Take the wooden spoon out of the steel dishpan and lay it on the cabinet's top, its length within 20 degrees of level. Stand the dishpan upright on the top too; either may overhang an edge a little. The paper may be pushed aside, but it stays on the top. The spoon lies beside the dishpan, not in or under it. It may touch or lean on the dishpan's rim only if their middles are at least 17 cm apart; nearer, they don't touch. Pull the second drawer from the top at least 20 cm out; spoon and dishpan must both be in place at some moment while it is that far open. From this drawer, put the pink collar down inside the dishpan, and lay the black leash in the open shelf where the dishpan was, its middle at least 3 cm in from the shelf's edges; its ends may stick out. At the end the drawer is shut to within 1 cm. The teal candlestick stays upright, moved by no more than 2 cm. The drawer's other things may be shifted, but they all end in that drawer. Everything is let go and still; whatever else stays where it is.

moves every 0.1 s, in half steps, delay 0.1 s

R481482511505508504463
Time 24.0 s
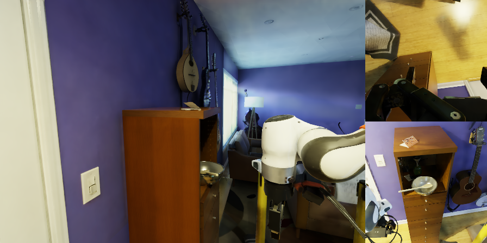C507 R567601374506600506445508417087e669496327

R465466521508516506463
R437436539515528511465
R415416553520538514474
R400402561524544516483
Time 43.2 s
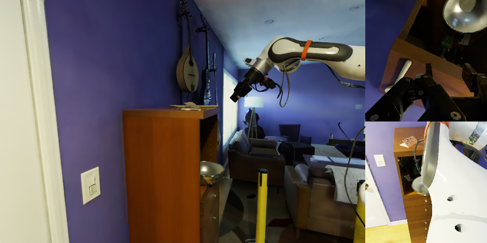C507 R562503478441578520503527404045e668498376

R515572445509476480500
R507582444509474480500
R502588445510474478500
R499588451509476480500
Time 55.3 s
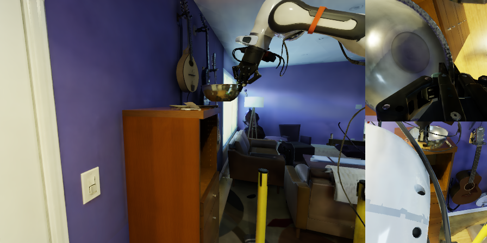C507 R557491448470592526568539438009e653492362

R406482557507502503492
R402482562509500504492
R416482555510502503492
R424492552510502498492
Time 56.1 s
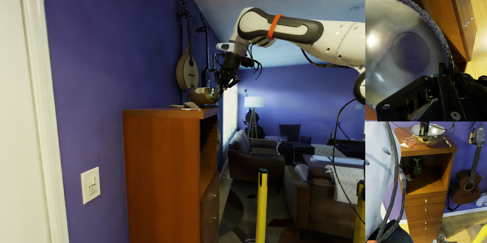C507 R539495459470592525568539438009e627494365

R473502520505502498492
R480502515504502497492
R484504510
R487506509501502498492
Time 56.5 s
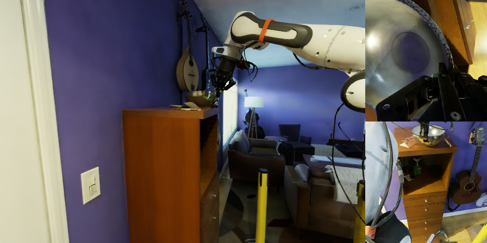C507 R537497461472593525568537437009e622495366

R487508509
R487510509501500498492
R485508508
R485506508
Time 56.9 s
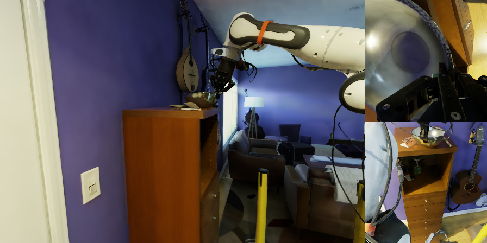C507 R537498461473593525569537437009e621496366

R485506508
R485506508
R485506508
R485506508
R488504507
R490502506
R495502506
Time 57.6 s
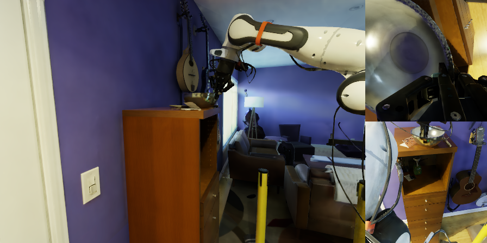C507 R535499462473593525569537437009e620496367

R497500505
R499500502
hold
hold
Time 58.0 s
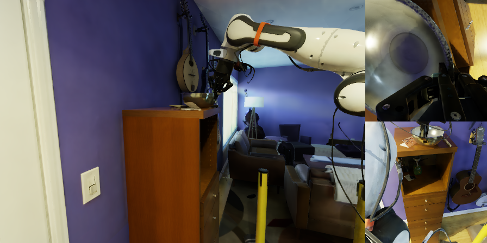C507 R535499462473593525569537437009e619497367

hold
R502500501500502500532
R502500501500502500532
R502500501500502500531
R503498499499500502522
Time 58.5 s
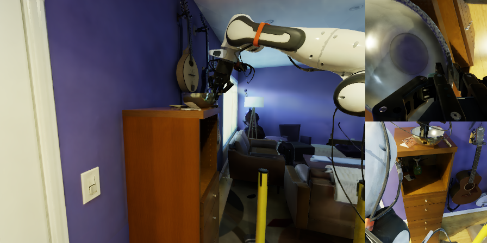C507 R535499462474593525569536437026e619497367

R511470492503500504514
R519444483505500507505
R542436467502504510500
R564438453497510510500
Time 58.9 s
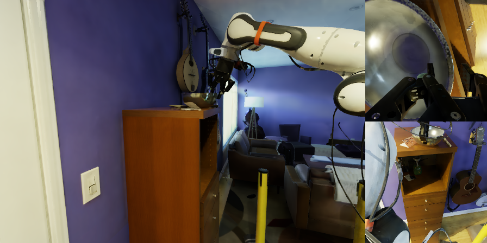C507 R536495462472592528568539438040e621496367

R570452447492512507500
R574492438481516507500
R575528440475520506500
R572552441471522504500
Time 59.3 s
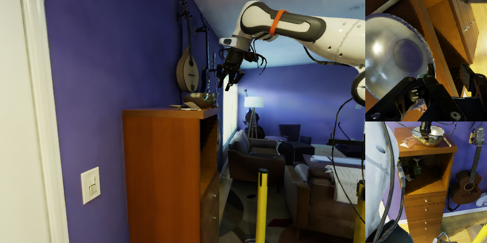C507 R546488459471592528562540433040e629494365

R555576449469520505500
R539592456469520505500
R528602465471520506500
R513580473480516504500
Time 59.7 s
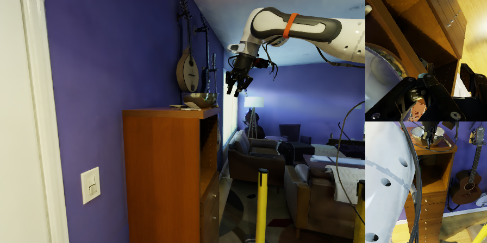C507 R555500455473595517552529419040e641492364

R506580478482516505500
R503580484482518505500
R503590488480520504500
R503574490485516504500
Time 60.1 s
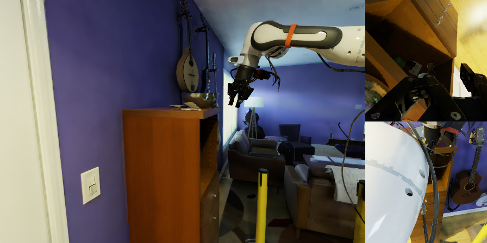C507 R556510455474596511545522414040e646491364

R501576489484516506500
R499578488480518508500
R499588488478520509500
R499570488480516508500
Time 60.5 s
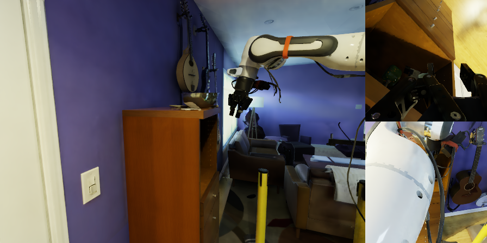C507 R557524456474596505537514408040e648491364

R499574488481518507500
R498578490481520507500
R497588492479522508500
R497572492481516507500
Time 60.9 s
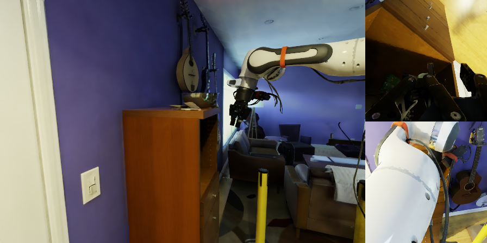C507 R558534456473596499529508405040e648492364

R496574494481518507500
R495578496482520505500
R495590497480522504500
R495574497483518503500
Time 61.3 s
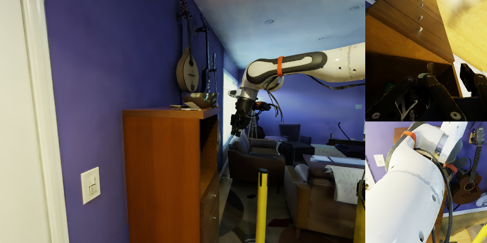C507 R558547457470595492520498402040e648492364

R492578498483518503500
R492580498483520503500
R491590500482522505500
R492574498485518504500
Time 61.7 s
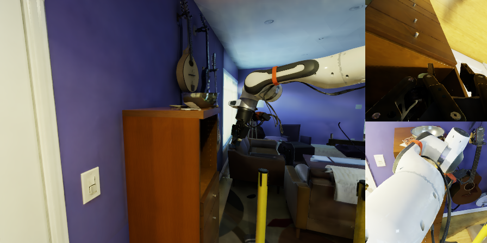C507 R559557458468594487512491401040e646492365

R492578498487518505500
R490580497487520505500
R488592497486520507500
R492574494488516506500
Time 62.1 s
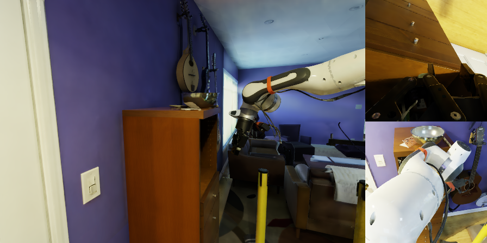C507 R558570459464592483502483402040e641492366

R491578496490516506500
R489582495489516508500
R487592494489518510500
R492576494492514507500
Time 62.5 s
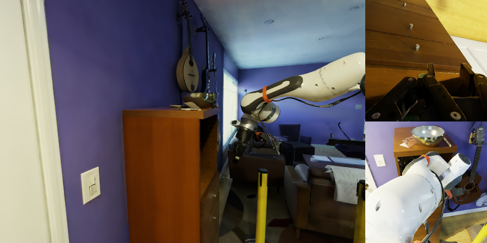C507 R557582459459589482492476403040e637493367

R492580494492514507500
R487582494494516508500
R487592494493518510500
R490576493494512508500
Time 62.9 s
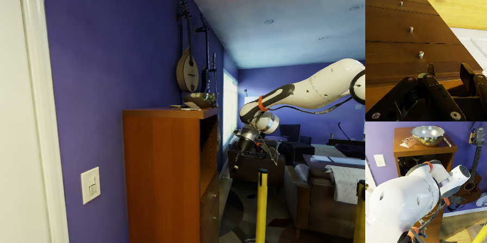C507 R556593459453587482483472405040e632494368

R490580493494512508500
R487584494494514508500
R486594493491518509500
R488578492495512506500
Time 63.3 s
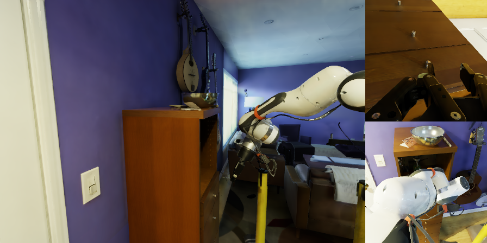C507 R555605460447583483476467409040e625496370

R486582491495512506500
R484584492495512506500
R481592493494514508500
R486576493495510506500
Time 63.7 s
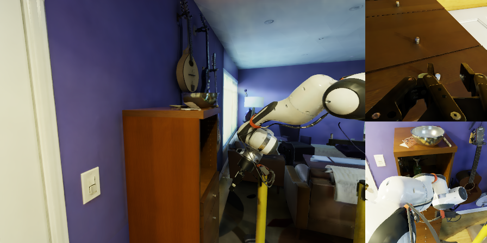C507 R554617460443581485470462412040e617499372

R486580493496508505500
R480582495496508505500
R476590495496508505500
R478574496498504504500
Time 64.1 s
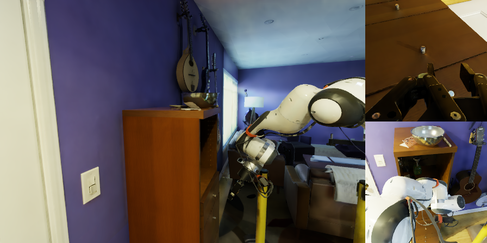C507 R553627460440579486466459415040e610503376

R474578499
R468580502501500503500
R463586504
R470572503
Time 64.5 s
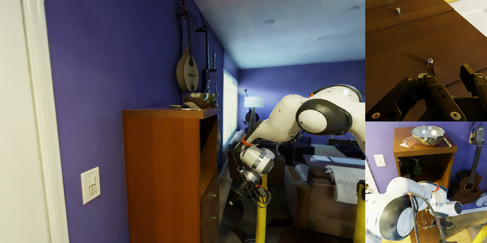C507 R550640460438578487464458417040e603510380

R463570507
R458564509
R454558509
R462544506
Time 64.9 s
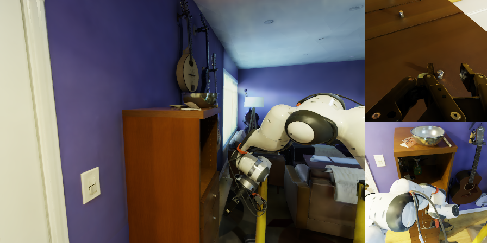C507 R547650461438578487464458417040e597517384

R460532505
R459520507
R457512506
R463508504
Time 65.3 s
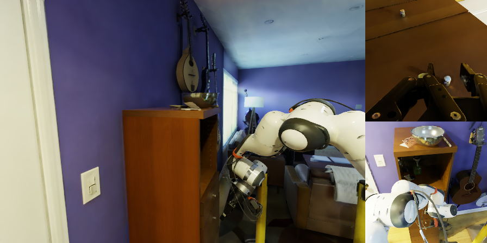C507 R543654462439578487465458417040e594521386

R468508502
R471508501
R469508501
R469506501
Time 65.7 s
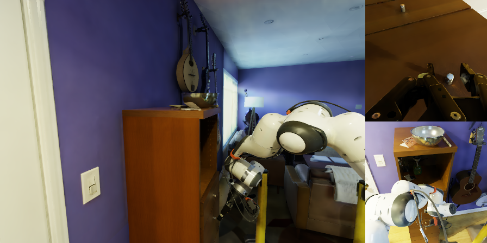C507 R540656463439578487466459416040e593523387

R467506500
R471504500
R477504498
R482502496
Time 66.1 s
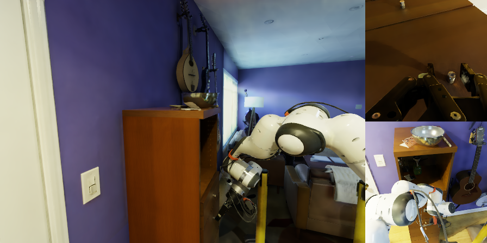C507 R538656464439578487466459415040e592524387

R485500495
R486500493
R486498493
R487498494
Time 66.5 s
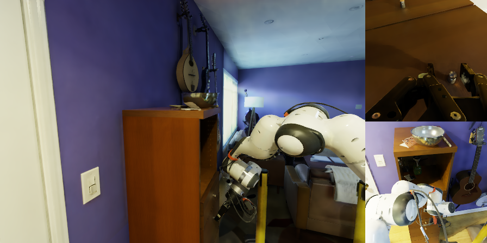C507 R537657464439578487466459416040e592524387

R491498496
R496496498
hold
hold
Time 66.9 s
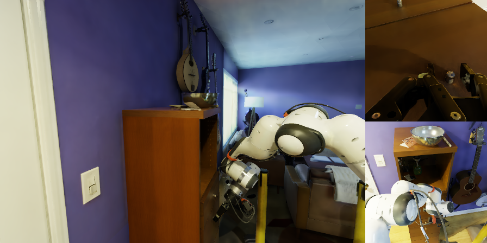C507 R536657464438578487465458416040e591525387

hold
R502498496
R500498496
R500498496
R500496496
R501496498
R501496498
hold
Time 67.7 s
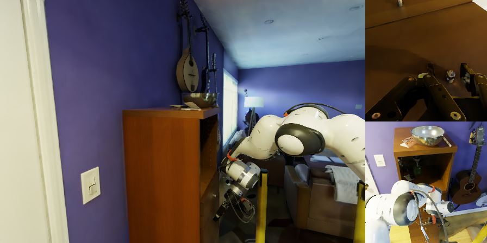C507 R536657464438578487465458416040e592524387

hold
R504500497
R504500497
R504502497
R504502497
R504500497
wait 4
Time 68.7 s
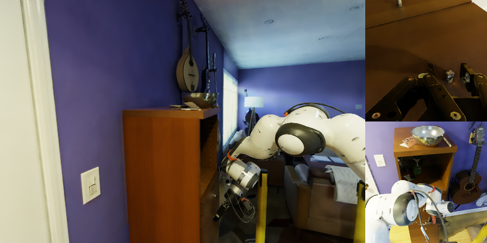C507 R536656463438578487465458416040e592524387

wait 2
R500502500500500500460
R500502500500500500460
R500502500500500500463
R500502500500500500472
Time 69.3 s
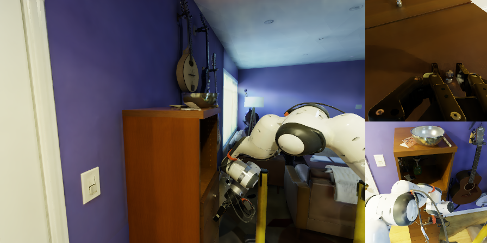C507 R536656463438578487465458416024e592524387

R500500500500500500481
R502504505501500498488
R502504505501500498488
R502504505501500498488
R502504505
R502504505
R502504505
R502504505
R502504505
R502504505
R502504505
R502504505
R501504507
R501504507
R501504507
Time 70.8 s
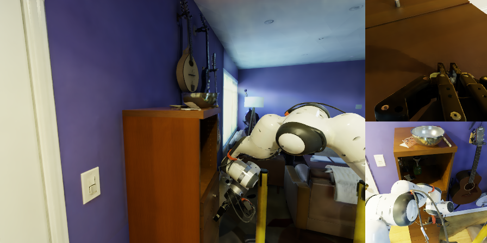C507 R536656462439578486466458416012e593523387

R501504507
R526504497
R549504486
R576504474
R604504463
R616504458
R626504454
R629504453
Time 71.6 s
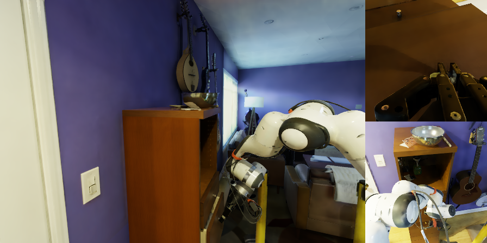C507 R545656458439578486466458416012e596519386

R624504455
R624502455
R624502455
R621502456
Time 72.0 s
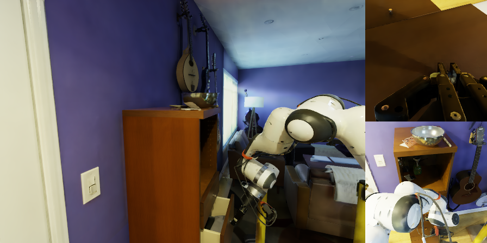C507 R557656453439578486466458416012e601515386

R621502456
R621502456
R616502458
R613502459
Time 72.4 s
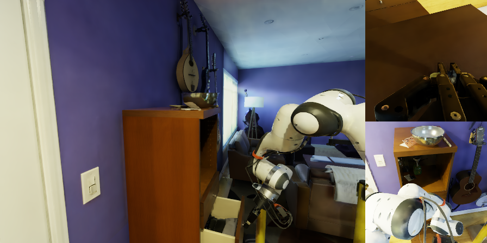C507 R573656447439578485466457416012e607510386

R605502461
R593502467
R582502473
R562502481
